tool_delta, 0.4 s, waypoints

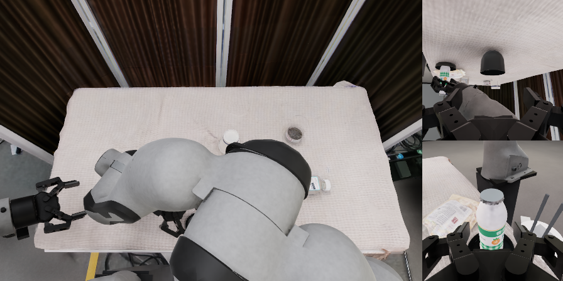R -38 809 91, 76 47 -46, -51 -1 -86, 62. L -368 742 153, 80 47 37, -41 0 91, 85. Camera 879, 1 91 41, 100 -1 0

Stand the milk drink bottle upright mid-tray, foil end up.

R512500450500499501522 L500500500500500500501
